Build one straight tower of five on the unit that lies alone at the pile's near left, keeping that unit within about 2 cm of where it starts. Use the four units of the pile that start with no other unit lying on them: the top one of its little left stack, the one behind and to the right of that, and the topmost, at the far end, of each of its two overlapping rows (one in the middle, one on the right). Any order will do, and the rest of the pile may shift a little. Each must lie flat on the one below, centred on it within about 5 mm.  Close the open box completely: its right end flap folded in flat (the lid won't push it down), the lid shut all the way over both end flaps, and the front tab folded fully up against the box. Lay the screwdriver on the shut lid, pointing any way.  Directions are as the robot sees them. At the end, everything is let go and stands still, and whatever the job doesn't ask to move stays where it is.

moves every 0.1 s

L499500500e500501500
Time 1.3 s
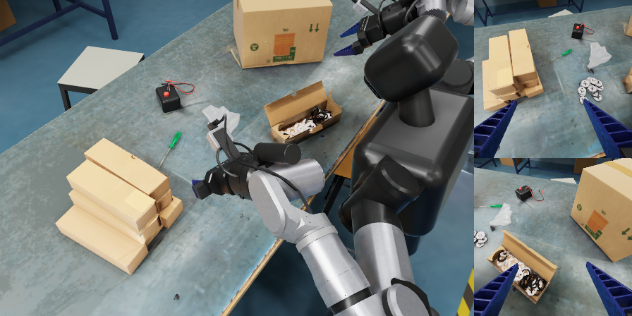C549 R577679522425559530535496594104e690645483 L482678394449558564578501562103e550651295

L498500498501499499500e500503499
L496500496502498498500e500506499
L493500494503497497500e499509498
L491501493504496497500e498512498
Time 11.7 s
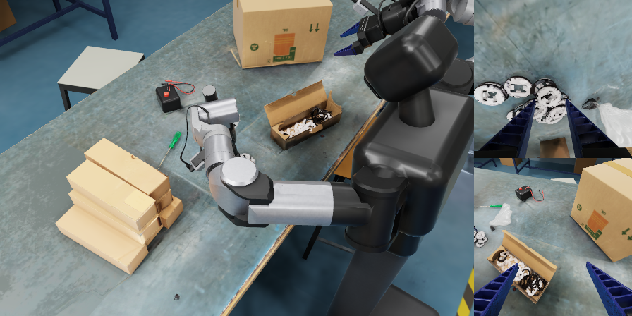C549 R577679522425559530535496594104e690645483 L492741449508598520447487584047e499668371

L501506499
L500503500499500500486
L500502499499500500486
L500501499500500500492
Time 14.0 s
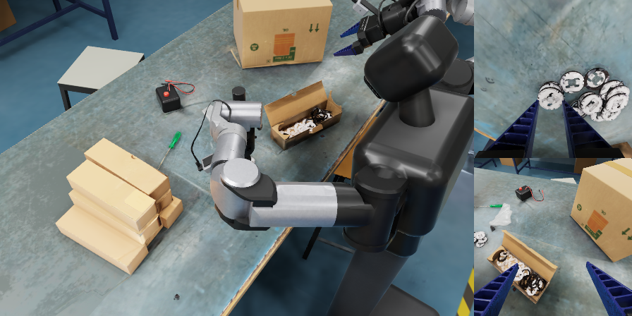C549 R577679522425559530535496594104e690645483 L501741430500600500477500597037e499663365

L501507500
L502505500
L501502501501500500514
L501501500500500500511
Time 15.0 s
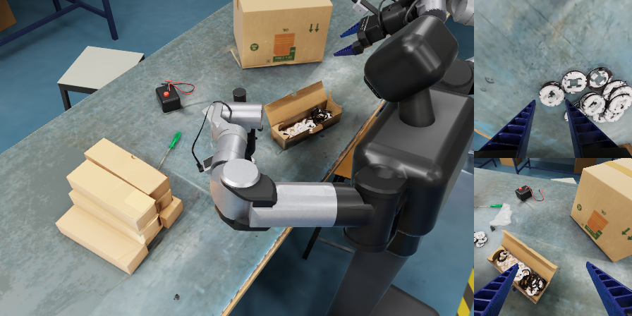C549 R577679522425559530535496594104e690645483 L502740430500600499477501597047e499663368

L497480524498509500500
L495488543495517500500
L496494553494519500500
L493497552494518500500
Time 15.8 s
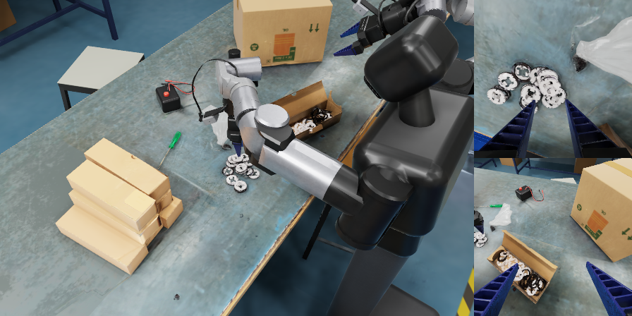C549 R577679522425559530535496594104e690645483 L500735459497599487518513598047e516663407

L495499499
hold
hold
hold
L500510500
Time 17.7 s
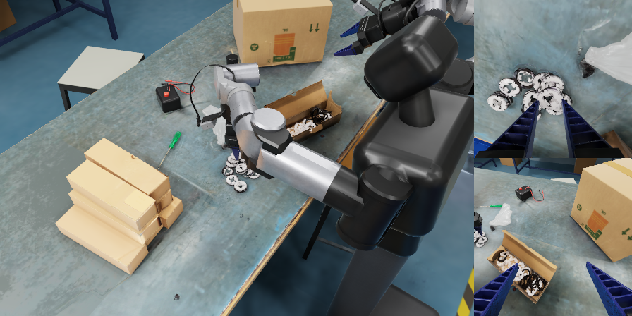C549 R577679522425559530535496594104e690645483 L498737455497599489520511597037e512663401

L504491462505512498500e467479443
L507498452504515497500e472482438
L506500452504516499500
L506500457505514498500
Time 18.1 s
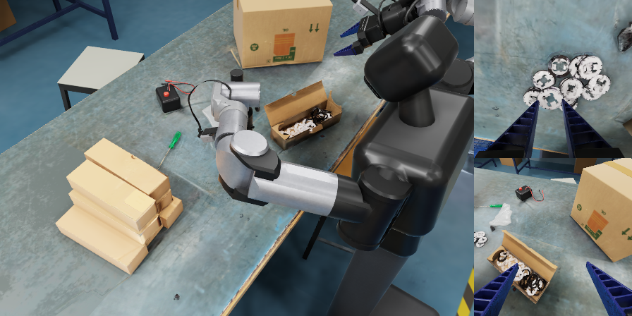C549 R577679522425559530535496594104e690645483 L499736437499600497539504592037e501657378

L506499463504512498500
L504499480502506499500
L503500495
L502499501
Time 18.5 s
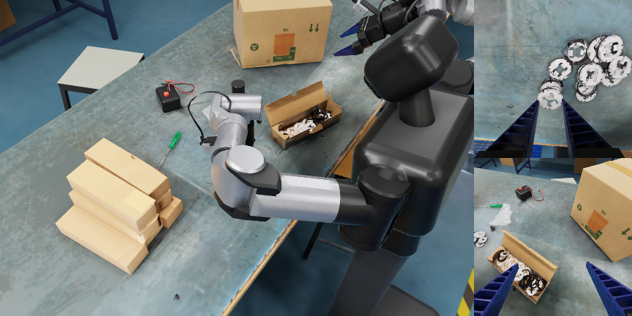C549 R577679522425559530535496594104e690645483 L501736429500600499546501589037e500656368

hold
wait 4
L501505499
L503511498
L502512498
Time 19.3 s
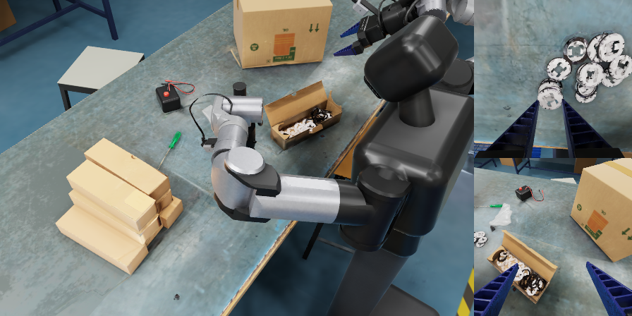C549 R577679522425559530535496594104e690645483 L501738430500600500546500589037e499657367

L501511498
L500508499
L500506499
L500503500500501500514
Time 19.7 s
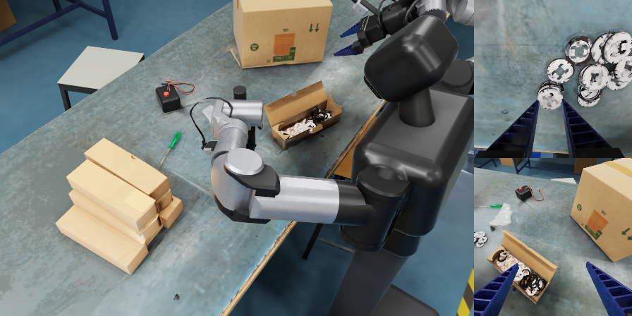C549 R577679522425559530535496594104e690645483 L502741429500600500546500589039e499658367

L500502499500501500511
L500501499500500500505
hold
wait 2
L499488502499501499500
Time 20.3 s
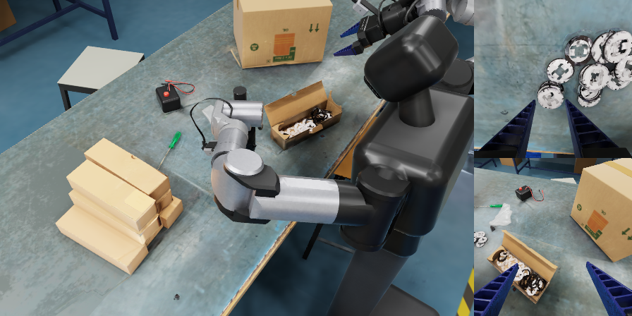C549 R577679522425559530535496594104e690645483 L502740429500600499546500589047e500658369

L499475504499502499500
L496481530498514492500
L495495550496526485500
L494502549496521485500
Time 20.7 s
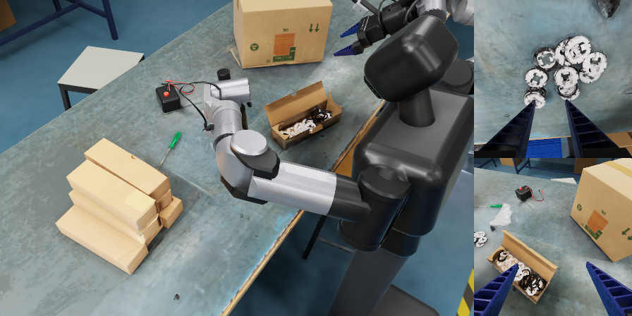C549 R577679522425559530535496594104e690645483 L501736441513599493568496574047e504660385

L493501542497516488500e543518583
L496499524498508493500e531510552
L496498509e516503523
L497498501
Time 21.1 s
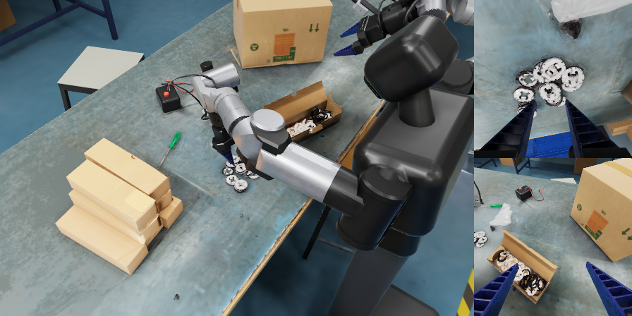C549 R577679522425559530535496594104e690645483 L500736449520597488575492566047e513664403

hold
hold
hold
L502509499
L504519498
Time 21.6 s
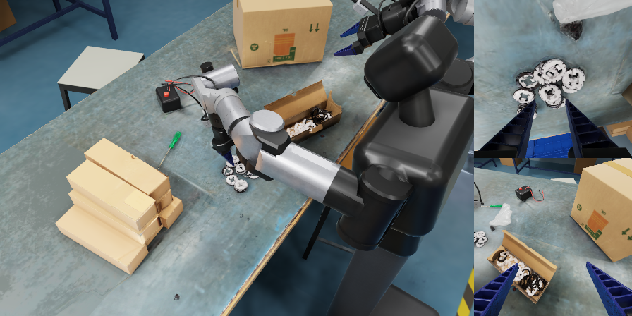C549 R577679522425559530535496594104e690645483 L500738449520597489575492566047e512665403

L504518497
L503511498
L501506499
L501505499
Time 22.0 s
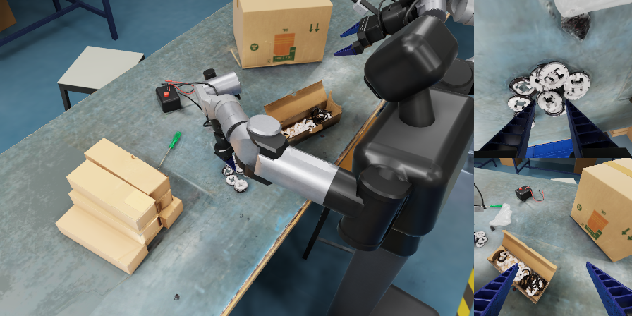C549 R577679522425559530535496594104e690645483 L501742449521597489575492566047e511667401

L500503499500500500486
L500501499500500500486
L499500500500500500492
hold
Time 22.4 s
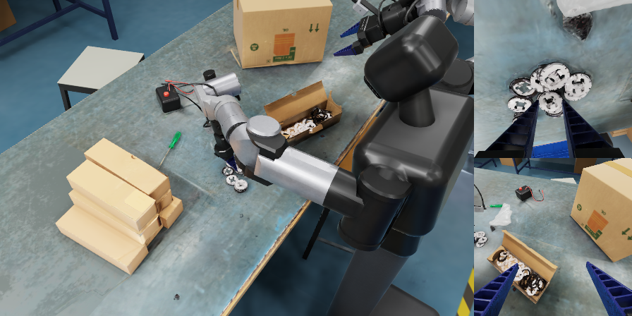C549 R577679522425559530535496594104e690645483 L501743449521597489575492566037e511667401

hold
hold
L500488499500501501506
L499475498
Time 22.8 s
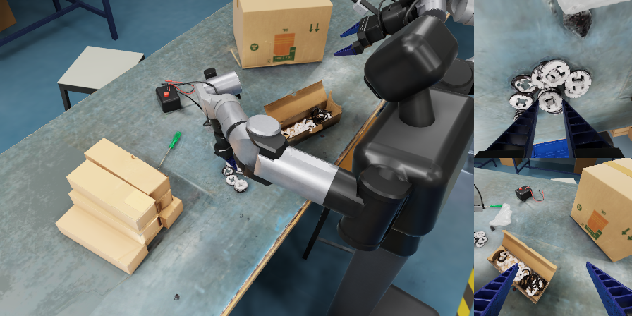C549 R577679522425559530535496594104e690645483 L501740448520597488575493566037e510665398

L498477481506515506500
L500486464511528511500e469462430
L503493454511534512500e474465423
L507497451510535512500e483473426
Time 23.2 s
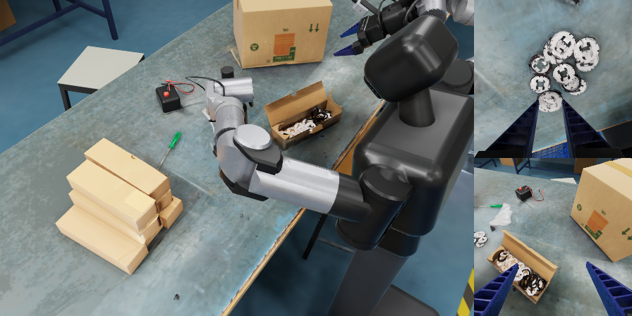C549 R577679522425559530535496594104e690645483 L499734436503600497593498537037e502655380

L507500469506521507500e493487456
L508501491501506501500
L502500501
hold
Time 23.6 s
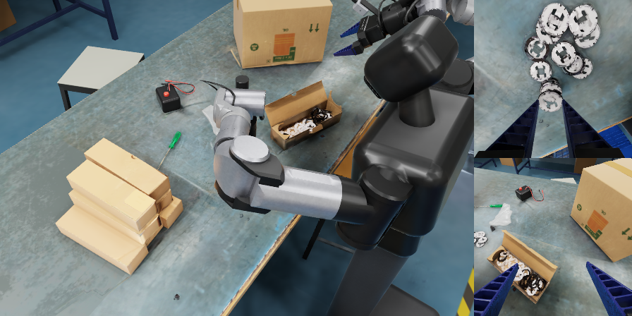C549 R577679522425559530535496594104e690645483 L500734431500600500596500526037e501652370

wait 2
L501505500
L501511499
L502512498
Re499511508 L501510499
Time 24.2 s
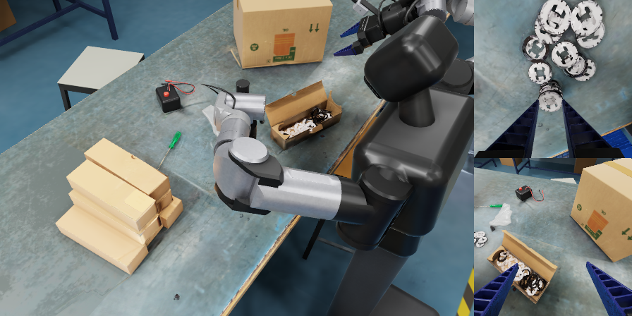C549 R577679522425559531535496593104e690645483 L501738431499600500596501526037e500653370

Re499514510 L501507500
L501505500
L500503500500500499514
L500502500500500499510
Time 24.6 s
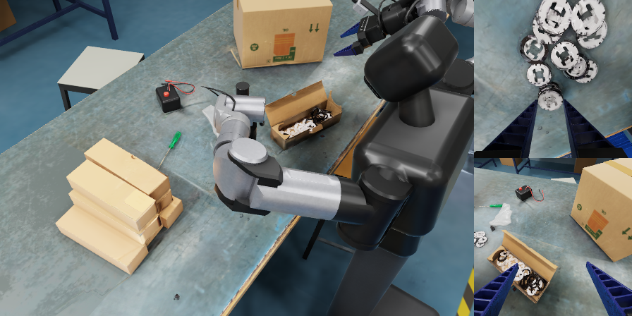C549 R577679522425559530535496594104e689647484 L501739431500600500597500526044e500654371

L500501500500500500505
hold
hold
hold
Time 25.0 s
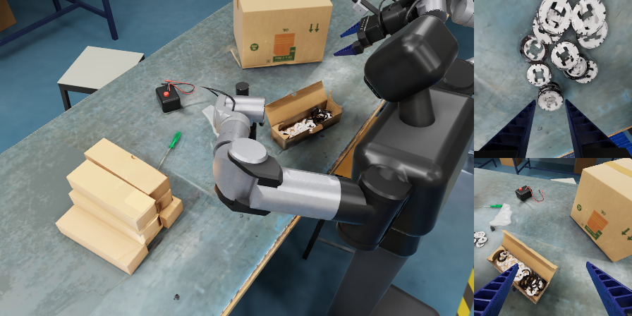C549 R577678522425559530535496594104e689648486 L501739431500600500597500526047e500654371

R505512500495506494460 L500487500
R510524500490512488460 L500474500
R511526500489514486460e479493525 L488469511504503503500
R512526500488514486460e476496528 L477472520508506505500
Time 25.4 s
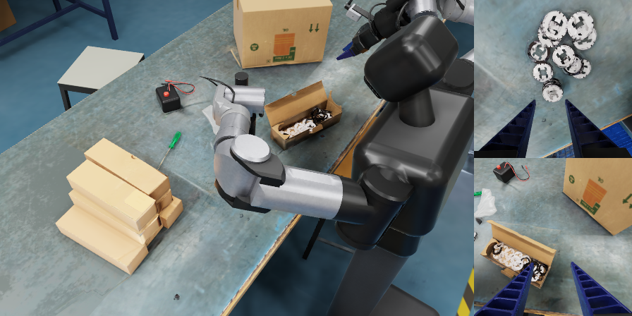C549 R582689522443575532551503586050e682645492 L498730433498600503597501522047e501651370

R511527499488514486460 L464485530511509508493
R512528500488514485460 L456498538514512510493
R512528499488514485474 L456505538515513509500
R512527499487515486492 L455505537515512509500
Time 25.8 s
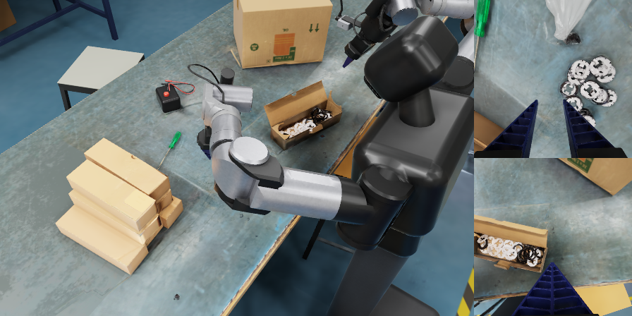C549 R587700521467591527570504572000e671642502 L480729448486596525599513505040e500653370

R512529499487514486500 L454504538514512510500
R512532500488514486500 L455504538514512510500
R507534500491511489500 L454504538515512509500
R503536499493508492500 L453505536514512509500
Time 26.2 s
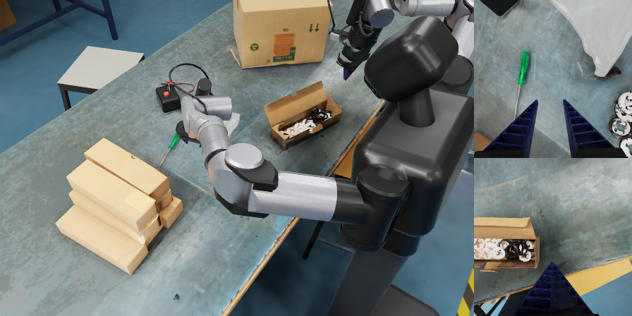C549 R590714521488598516582501558000e660642508 L461731465480585548595529488040e500661374

R499532499496504496500 L458504532513509508500
R497528500 L464504528512508507500
R498516499 L479502514506504503500
R501506498 L492501501
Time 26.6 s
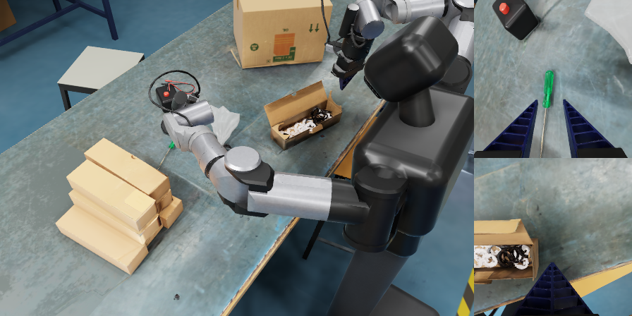C549 R589723521490599514583500556000e657643510 L450733474480577560591538482040e501669379

L499498500
hold
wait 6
R495506499500501500500
R490513499500502500500
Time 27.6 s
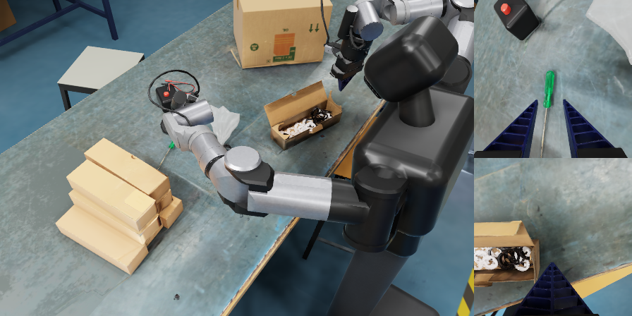C549 R588724520490598515584500555000e655644511 L450732474480577560591538483040e501669379

R487513495
R486510494
R484507492
R484505490
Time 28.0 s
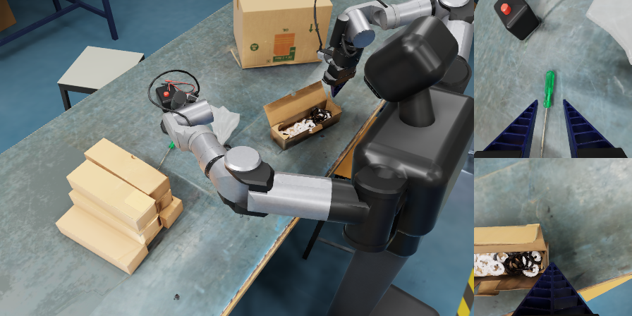C549 R582729517491599514584500554000e649645513 L450732474480577560591538483040e501669379

R486506491
R487508493
R491510495
R495511497
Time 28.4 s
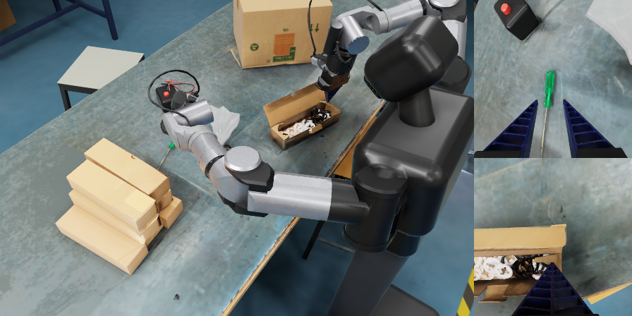C549 R577732515490598514584500555000e644646515 L450732474480577560591538483040e501669379

R498508499
R499505499
R499500500
R499497499
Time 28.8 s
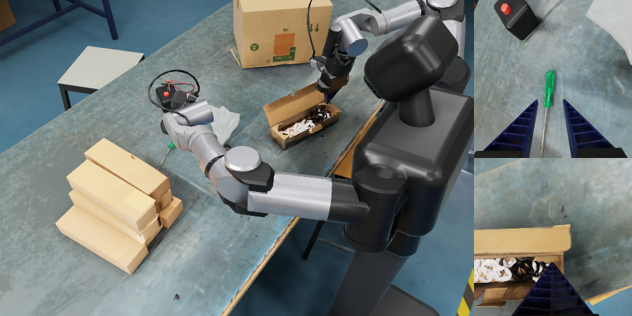C549 R577734515491599514584500554000e643647515 L450732474480577560591538483040e501669379

R498483497
R496468496
R488455498
R484451498
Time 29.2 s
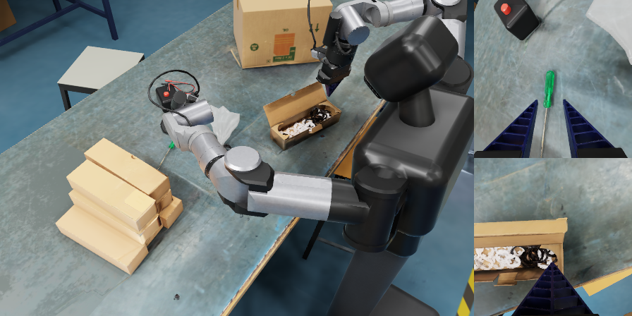C549 R576721513492599514584499554000e641644514 L450732474480577560591538483040e501669379

R471456502
R461463506
R453479511
R448492516
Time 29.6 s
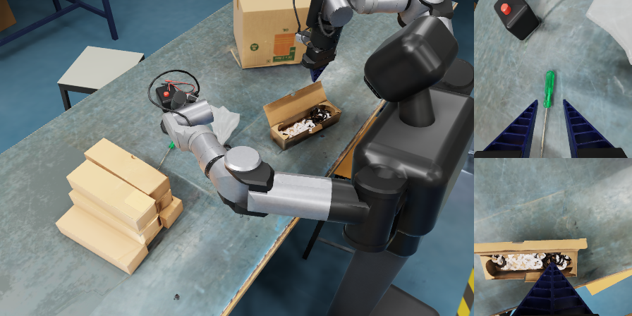C549 R559710516491599514584500555000e627642514 L450732474480577560591538483040e501669379

R455509513e458501495
R463522509e465505495
R478528502
R488530496
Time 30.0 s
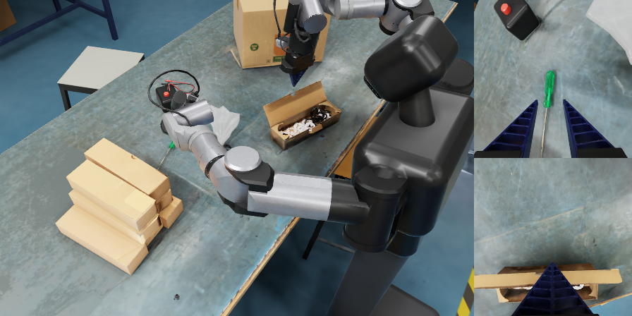C549 R546718518490598515584500554000e614644512 L450732474480577560591538483040e501669379

R497524495
R500517495
R501508498
R501503499
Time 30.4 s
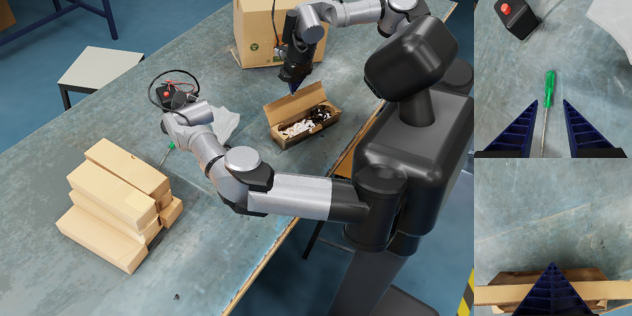C549 R546724517491599514584500554000e613647513 L450732474480577560591538483040e501669379

hold
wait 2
R502497496
R505495493
R507489488
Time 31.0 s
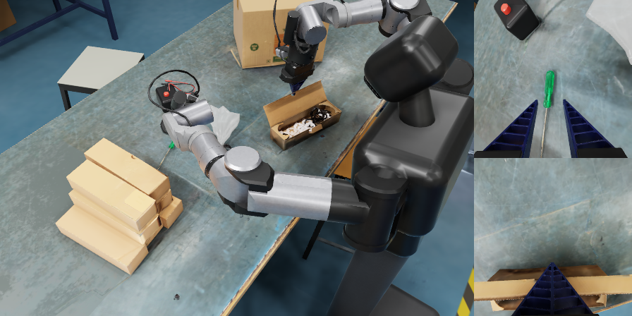C549 R547724515491599514584500554000e614646513 L450732474480577560591538483040e501669379

R509484484
R509483480
R509484478
R510490475
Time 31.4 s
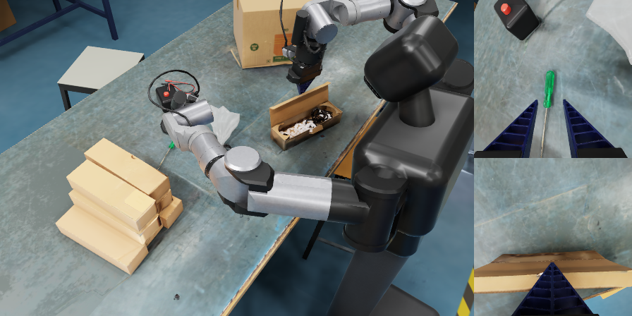C549 R552719507491599514584500554000e618643513 L450732474480577560591538483040e501669379

R512494473
R513501472
R512506473
R511512476
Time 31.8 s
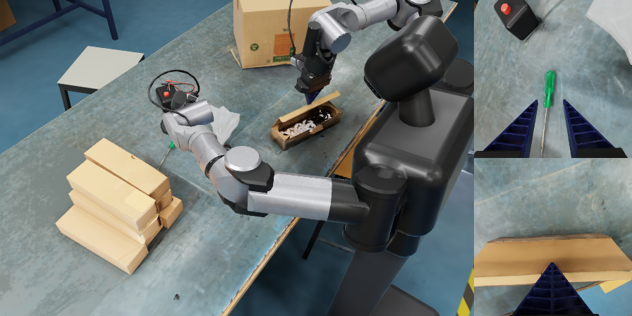C549 R557720496491599514584500554000e620642513 L450732474480577560591538483040e501669379

R509515479
R508520485
R507523490
R504521495
